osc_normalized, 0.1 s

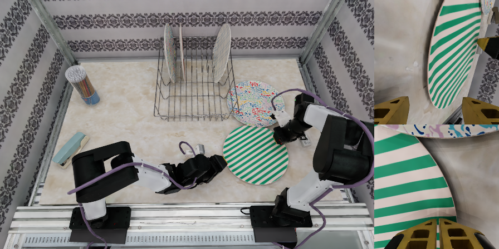R 288 -360 22, 12 10 -99, 33 -94 -6, 0. L 168 -112 45, 38 -75 -55, 26 -48 84, 45. Camera -111 1 849, 50 1 -87, -1 -100 -1

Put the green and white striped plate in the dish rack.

[-0.014, 0.001, -0.019, 0.001, 0.014, 0.000, 1.00, 0.002, -0.014, -0.006, -0.007, -0.005, 0.004, 0.02]
